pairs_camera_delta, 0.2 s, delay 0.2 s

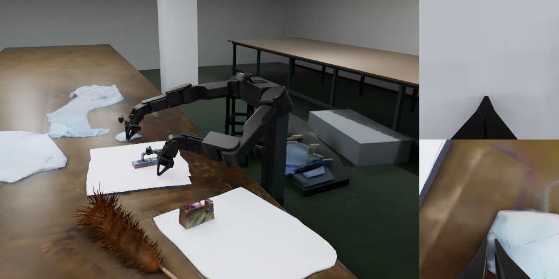R -488 -11 2258, -38 92 2, -64 -28 72, 8. L -237 160 1782, -42 88 23, -21 -34 92, 0. Base. Camera 787, 0 -94 -34

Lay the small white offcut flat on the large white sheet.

R: position x=+23 y=+7 z=-61 rotation rx=-0.3 ry=+3.4 rz=+2.0 grip=-8 | L: position x=+6 y=+13 z=+4 rotation rx=+0.1 ry=+0.3 rz=-1.8 | base forward=+0 left=+0 turn_left=+0.0
